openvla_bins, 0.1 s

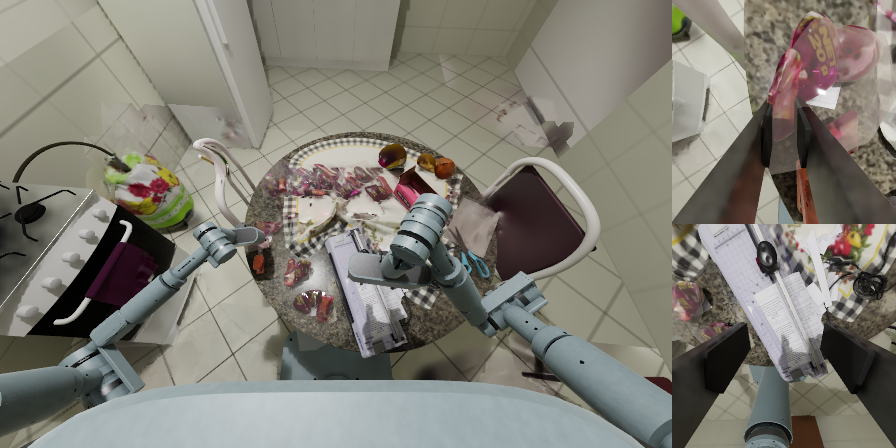R 108 149 594, 3 37 93, 99 12 -8, 73. L -310 66 842, -1 16 99, 99 -12 3, 18. Base. Head 0 60. Camera 792, 0 -50 -87

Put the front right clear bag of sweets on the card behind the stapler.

128 128 128 128 128 128 208 128 128 129 128 128 128 39 128 128 128 128 128
